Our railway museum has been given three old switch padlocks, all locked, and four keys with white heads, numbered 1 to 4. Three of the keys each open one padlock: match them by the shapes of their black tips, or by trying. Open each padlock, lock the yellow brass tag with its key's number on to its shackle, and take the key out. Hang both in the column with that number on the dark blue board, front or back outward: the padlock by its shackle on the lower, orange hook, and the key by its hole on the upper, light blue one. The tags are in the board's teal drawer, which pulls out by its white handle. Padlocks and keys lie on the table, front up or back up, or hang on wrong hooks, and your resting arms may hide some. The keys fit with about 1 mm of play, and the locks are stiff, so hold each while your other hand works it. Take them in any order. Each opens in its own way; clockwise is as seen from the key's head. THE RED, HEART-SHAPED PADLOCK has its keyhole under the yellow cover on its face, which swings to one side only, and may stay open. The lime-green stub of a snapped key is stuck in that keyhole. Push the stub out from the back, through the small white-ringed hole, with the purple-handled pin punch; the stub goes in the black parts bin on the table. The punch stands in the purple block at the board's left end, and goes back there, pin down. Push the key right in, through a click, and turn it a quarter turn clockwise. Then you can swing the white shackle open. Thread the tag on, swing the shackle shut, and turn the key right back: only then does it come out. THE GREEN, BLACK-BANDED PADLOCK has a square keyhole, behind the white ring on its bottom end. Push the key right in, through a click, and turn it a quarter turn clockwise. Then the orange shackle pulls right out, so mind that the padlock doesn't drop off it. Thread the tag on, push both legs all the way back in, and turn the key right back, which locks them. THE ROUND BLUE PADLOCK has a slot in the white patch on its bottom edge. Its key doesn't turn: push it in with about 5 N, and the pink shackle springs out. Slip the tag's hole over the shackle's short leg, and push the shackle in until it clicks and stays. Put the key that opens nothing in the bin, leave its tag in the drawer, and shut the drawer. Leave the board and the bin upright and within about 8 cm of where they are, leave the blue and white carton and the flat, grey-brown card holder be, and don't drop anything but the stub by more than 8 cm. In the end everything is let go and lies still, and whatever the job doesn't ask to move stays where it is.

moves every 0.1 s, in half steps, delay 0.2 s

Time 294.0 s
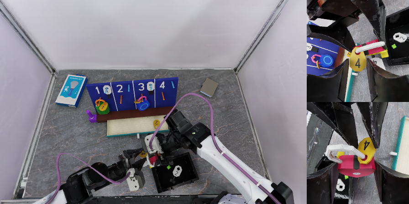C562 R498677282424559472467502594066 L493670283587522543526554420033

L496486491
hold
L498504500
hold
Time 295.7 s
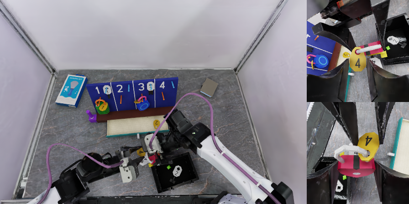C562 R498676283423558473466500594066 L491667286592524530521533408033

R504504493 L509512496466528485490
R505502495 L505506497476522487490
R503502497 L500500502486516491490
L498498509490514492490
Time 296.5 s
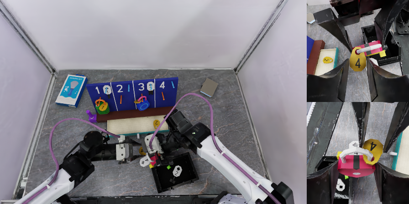C562 R498677282424559472466502594066 L492670287597521510508510401033

L496500511
L496500511
L496500511
L496498511
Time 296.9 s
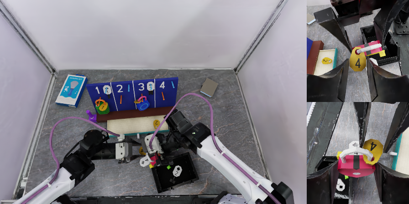C562 R498676282424559472466502594066 L492670287597521510508510401034

L496498511
L496498511
L498500509
L497500507
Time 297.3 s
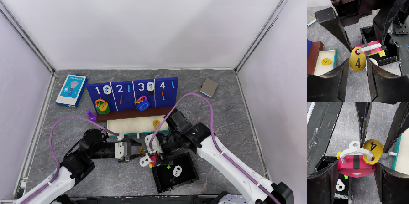C562 R498676283424559472466501594066 L492670287598520508506510401034

L499500506
L499500506
L499500506
L499500506
L499500506
L499500506
L499500506
L499500506
L499500504
L499500504
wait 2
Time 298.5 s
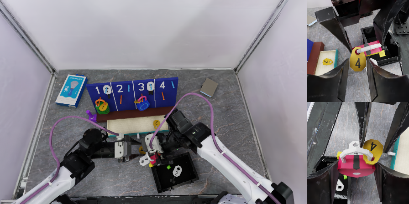C562 R498676283424558473467500594066 L492669288598519509507511401034

hold
L499502502500498500516
L499502502500498500516
L499500502500498500515
R497498503 L502504483494506501500
R494496508505500503490 L507508470490514500500
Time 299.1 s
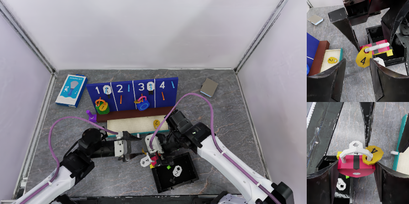C562 R499677281425559471467504594066 L491669293597519517514515402048

R492496510507500504490 L505508470490514500500
R492496510507500504490 L504508472490512500500
R492496510507500504490 L504508474490512500500
R494498508505500503490 L503508479492508502500
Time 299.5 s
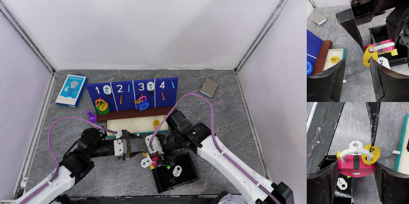C562 R499677282425559471467504594066 L491669291597519515512514402048

R495498505 L503506485494506501500
L502504491
L501500496
hold
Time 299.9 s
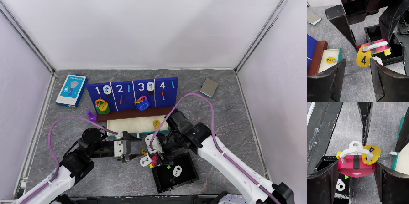C562 R498676282424559472467501594066 L491670290597520511509511401048

hold
L484494500
L467492497
L450488497
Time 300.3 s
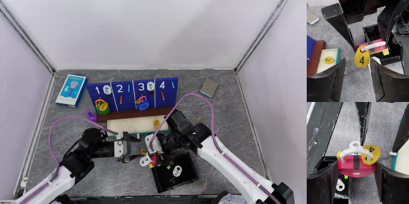C562 R498676282424559472467501594066 L491670288597520510508510401048

L440486497
R514502480496494499490 L453498511494484501506
R525502459489486498490 L470510521486472503506
R554484438479488499490 L481512535475442500505
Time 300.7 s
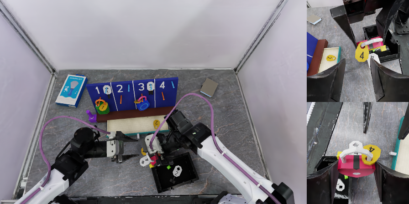C562 R498676282424559472467501594066 L485666289598518513511511401050

R578464420470492503490 L481510550470412497500
R567430452476510512490 L515494484479432488500
R546408487486524520490 L543476427493456479500
R510416490494514520490 L550488396498490482500
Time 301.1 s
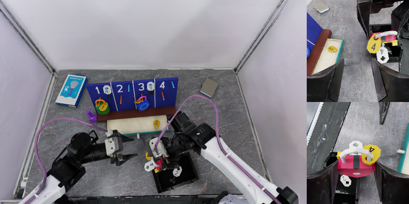C562 R507673277425558468466507594066 L485667288592522532533499405054

R485428481498498517490 L543504400497506488500
R479450478497492513490 L520508461
R483466481494492510490 L506508501500490498500
R491478486491496506490 L498500519503486497500
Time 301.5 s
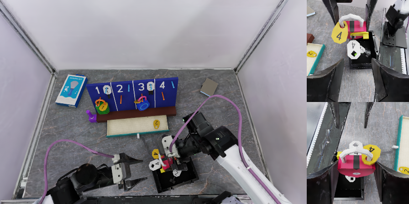C562 R508664276420554474470501595066 L494667267596518523524495403054

R494480491491498506490 L497498523505486497500
R494480491493498506490 L497498521505488497500
R494480491494498508490 L498498519505490495500
R494482491493498506490 L499498515503492497500
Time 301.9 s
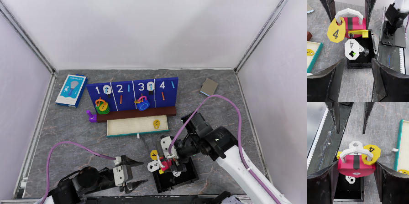C562 R507663276420553473470502595066 L494667268595518526527495404054

R496488493495498505490 L498498511501494498500
R499494496 L499498506
hold
hold
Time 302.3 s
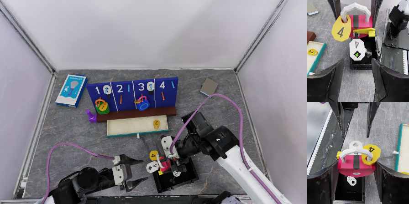C562 R507661274418550471469504595066 L494667270594516530530496405054

hold
R500502502
R500504502
R499504502
R500502502
R500502502
R501502504
hold
L511504502
L521506503
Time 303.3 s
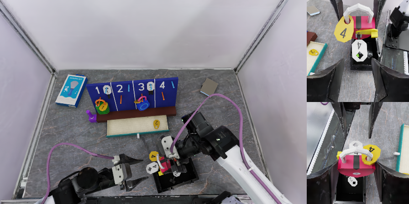C562 R507661274418550471468504595066 L494667270594516530531496405054

L528504504
L526492504
L524476507506500492500
L523470509506500490500
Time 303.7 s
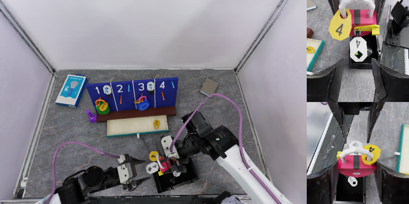C562 R507661274419550470468504595066 L496672270594521528530495405054

L525468509506500490500
L527466508506502490500
L527462508508502490500
L522458507508500490500
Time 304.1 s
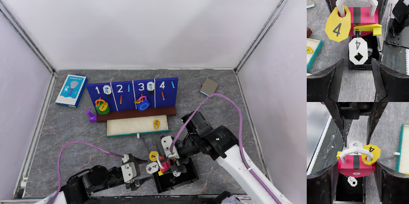C562 R507661274419550470468504595066 L498673270593522528530495405054

L517458504508500490500
L513458503508500490500
L512460506506500490500
L510460506506500490500
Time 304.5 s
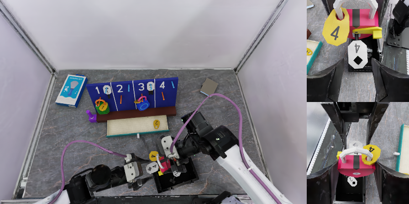C562 R507661274418550471468504595066 L500673271594521528530495405054

L509466504506500490500
L505480503505500495500
L502492500
hold
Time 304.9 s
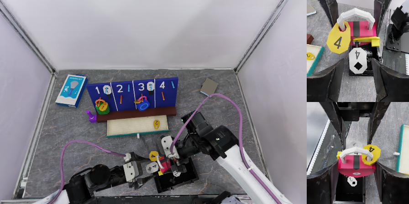C562 R507661274418550471468504595066 L501668271594516529530496405054

hold
L498500500500500500460
L498502500500500500460
L498502500500500500460
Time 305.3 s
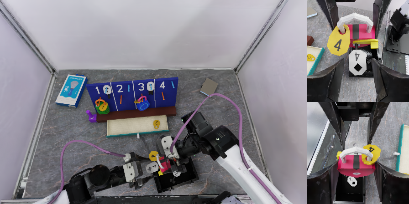C562 R507661274418550471468504595066 L501668271594516529530496405043

L498502500500500500467
L498502500500500500467
L498502500500500500467
hold
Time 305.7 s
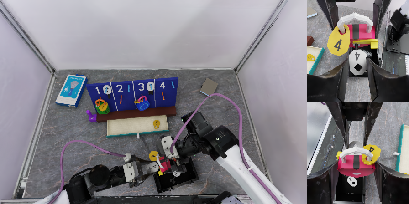C562 R507661274418550471468504595066 L501668271594516529530496405035

hold
R501502496515494505490 L499502502485506497490
R503502493529488510490 L500502502472512492490
R502502491542484513490 L502500500458520487490
R506506488551480515490 L505502497449524485490
R506510488553480516490 L504506493443526486490
R504510489555478516490 L504508493442526487490
R502512489555476518490 L503508493440524487490
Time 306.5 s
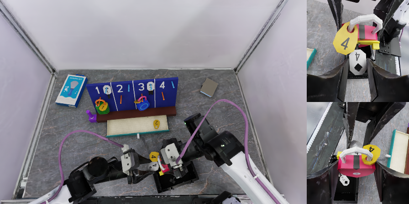C562 R508660274417550475462482591066 L501667272598512517520477405034

R502510489555476518490 L501508494440524487490
R500510492556476520490 L499508494440524487490
R499510494558476519490 L497506495442524487490
R499510494558476519490 L497506497442524487490
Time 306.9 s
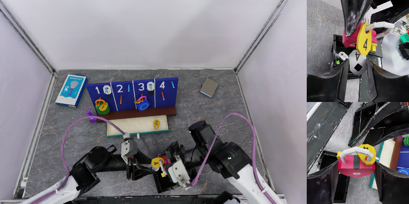C562 R509661272416549479456458579066 L502667272600507503506453412034

R497510497558476519490 L495506497442522487490
R496508499544482514490 L495504495455516490490
R492504502529486512490 L495502495470508495490
R491502504518490508490 L493502496481504498490
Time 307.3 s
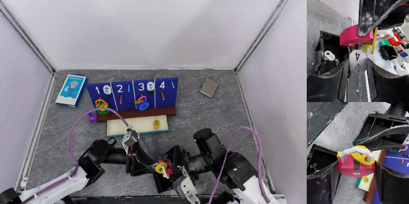C562 R510662270414548482452439563066 L502668272600500491493433426034

R491504504512494506490 L493506497488502501490
R491506504509496504490 L495508497490502502490
R492508502507496504490 L495510497492502502490
R492508502505496503490 L497510495494502501490
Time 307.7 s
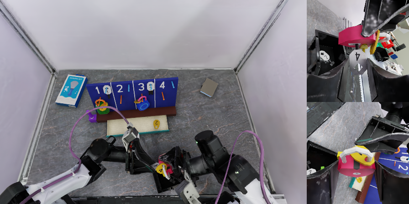C562 R510662271414547483452434558066 L502667272600498491492429430034

R494506501 L499508496
R496500501 L499504496
R497498503
hold
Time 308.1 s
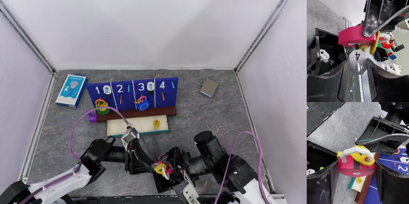C562 R509663271414547482452433557066 L501668273600497492492428431034

hold
hold
hold
hold
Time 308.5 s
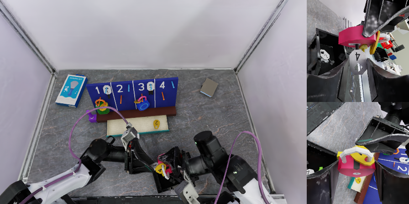C562 R509663271414547482452433557066 L501668273600497492492428431034

hold
L500502498511500504490
L500502500524500507490
L497506495520500508490
R498496500 L495506489516500509490
R500496502 L498508490510502506490
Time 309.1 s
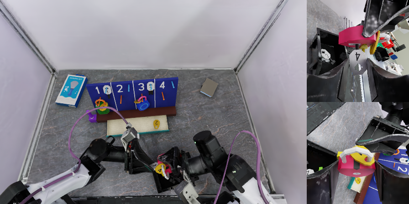C562 R509663271414547481451433555066 L501668273600499492494430429034

R503498503 L497512486506502507490
R503498503 L496514482504502507490
L496516482504502507490
L491516486505502505490
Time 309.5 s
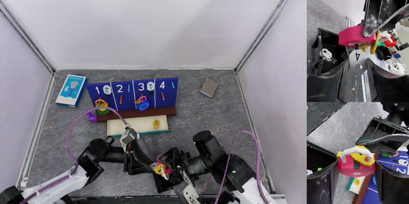C562 R508663270414546481451432555066 L500667272600500493495431428034

L487518489507502504490
L487518489509504502490
R503500503 L488516491507504503490
L490516492507504503490
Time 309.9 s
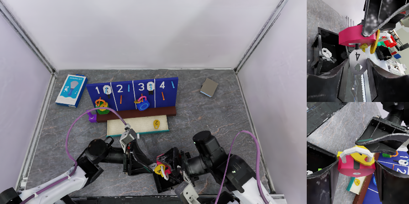C562 R508663270413546480451433556066 L500668272600500493495431428034

L492514492507504504490
L492514492507504504490
L492514492507502504490
L492514494505502503490
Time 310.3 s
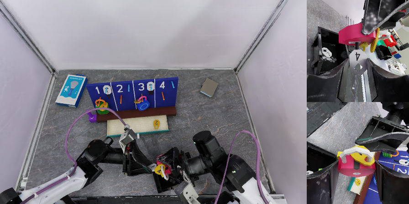C562 R508663270413546480452433556066 L499668272600500493495432427034

L494512493
L499508494
L499506496
L499504496
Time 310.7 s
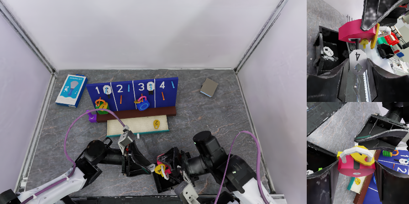C562 R509663271414547481451433556066 L498669271600501492495434425034

L501502496
hold
hold
hold
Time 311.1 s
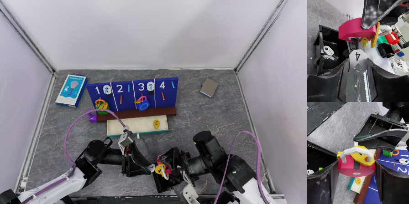C562 R509663271414547481451433556066 L498670271600502492495434425034

L487502499500502500490
L475506500503502497490
L455514492
L443516486
R501502494 L459496501511494493490
R501504494 L480478511516494490490
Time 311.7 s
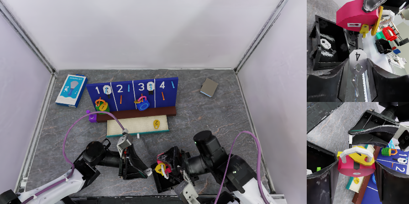C562 R508662272413546483452431554066 L493675267599504488494430429034

R501504494 L493486514525500494490
R501504494 L493506514533504499490
R501504494 L483516561560490503490
R501504494 L477516612585476505490
